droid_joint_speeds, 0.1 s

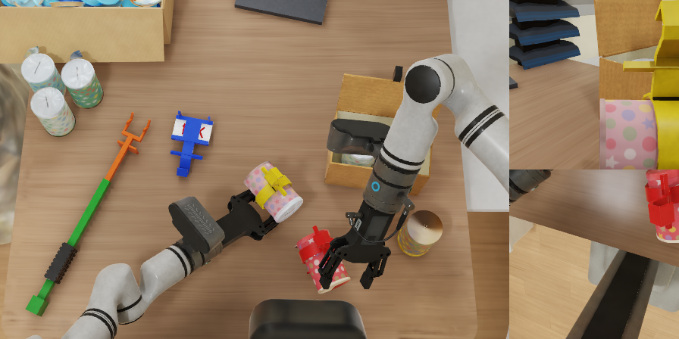R joints 72 84 -129 -56 121 107 30, 206 -83 258, -62 27 -74, 8 -91 -41, 62. L joints -12 -111 130 53 22 29 -42, 384 27 46, 59 -72 -37, -77 -64 1, 40. Camera -6 51 1324, 34 0 -94, 1 -100 0

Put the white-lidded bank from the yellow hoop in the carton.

[-0.18, -0.18, 0.12, -0.47, -0.11, -0.55, 0.20, 0.00, -0.21, 0.74, 0.61, 1.01, -0.20, -0.81, -1.07, 1.00]
